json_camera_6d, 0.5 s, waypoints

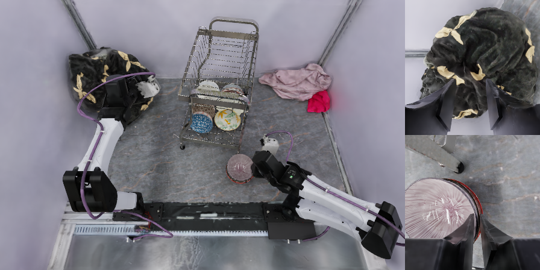R 216 130 923, -15 -26 95, 98 6 17, 7. L -292 -196 893, 7 -60 80, 40 75 53, 40. Camera 955, -3 -49 -87
{"right": {"position": [0.216, 0.130, 0.923], "rotation": [0.104, -0.965, -0.242, 0.983, 0.063, 0.173], "gripper": 0.007}, "left": {"position": [-0.292, -0.196, 0.893], "rotation": [0.913, -0.283, -0.295, 0.403, 0.746, 0.530], "gripper": 0.040}}

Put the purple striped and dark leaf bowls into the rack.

{"right": {"position": [0.206, 0.095, 0.870], "rotation": [0.146, -0.948, -0.285, 0.971, 0.082, 0.223], "gripper": 0.000}, "left": {"position": [-0.292, -0.196, 0.893], "rotation": [0.913, -0.283, -0.295, 0.403, 0.746, 0.530], "gripper": 0.040}}
